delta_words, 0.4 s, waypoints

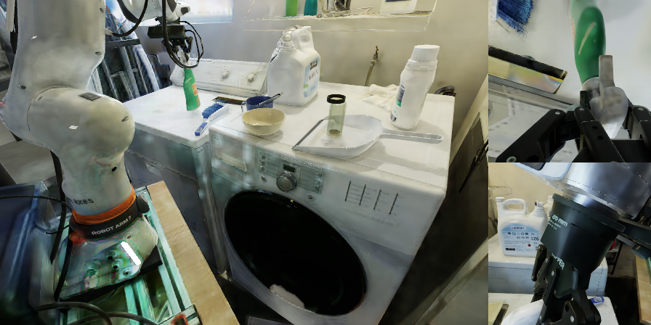R -286 183 1148, 6 92 38, -98 -1 19, 32. Camera 357, -4 56 83, 100 7 0

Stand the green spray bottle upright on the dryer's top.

R left 10 down 17 away 4 tipaway 2 tipright 1 close 32
